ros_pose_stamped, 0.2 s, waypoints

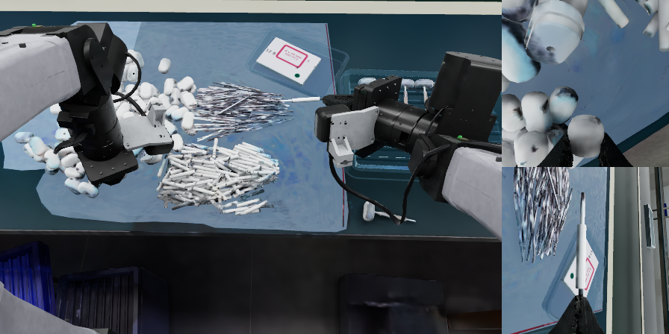R 379 -118 114, 64 64 -42, 52 4 85, 1. L 280 224 45, -10 18 -98, -85 -53 -1, 19. Camera 60 -10 557, 42 2 -91, 2 -100 -1
right_pose: {position: {x: 0.3794, y: -0.1179, z: 0.1139}, orientation: {x: 0.453, y: 0.712, z: 0.523, w: 0.117}}
right_gripper: {position: 0.0011}
left_pose: {position: {x: 0.2800, y: 0.2235, z: 0.0446}, orientation: {x: -0.870, y: 0.481, z: 0.088, w: 0.057}}
left_gripper: {position: 0.0193}

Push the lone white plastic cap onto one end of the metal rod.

right_pose: {position: {x: 0.3630, y: -0.1296, z: 0.1062}, orientation: {x: 0.429, y: 0.695, z: 0.568, w: 0.096}}
right_gripper: {position: 0.0000}
left_pose: {position: {x: 0.2770, y: 0.1590, z: 0.0889}, orientation: {x: -0.842, y: 0.527, z: -0.029, w: -0.114}}
left_gripper: {position: 0.0000}
